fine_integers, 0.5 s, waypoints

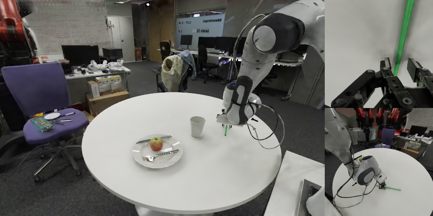R 477 -345 17, 12 -39 -91, 94 34 -2, 34. Camera 179 563 567, 62 -65 -44, -72 -69 -1
47705,-34521,1733,15932,22856,-3714,3370

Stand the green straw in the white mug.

48020,-34815,1113,15944,22598,-3590,3413
